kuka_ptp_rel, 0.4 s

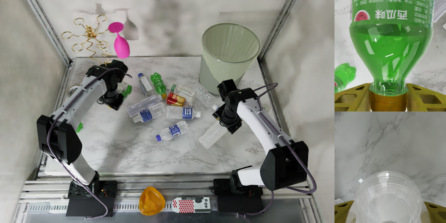R joints 15 77 63 -69 4 64, 238 -256 141, 12 -4 -99, -77 -63 -7, 57. L joints -20 97 88 -75 -15 5, 322 230 177, 18 20 -96, -40 -88 -26, 28. Camera -164 -10 951, 50 0 -87, -1 -100 -1

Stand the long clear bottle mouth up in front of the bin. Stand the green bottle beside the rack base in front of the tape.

R: PTP_REL {A1 1.08, A2 -5.71, A3 -3.96, A4 3.89, A5 9.80, A6 -2.85}
R: GRIP(17.2)
L: PTP_REL {A1 1.95, A2 -2.68, A3 -2.94, A4 -6.59, A5 -5.59, A6 12.87}
L: GRIP(0.0)
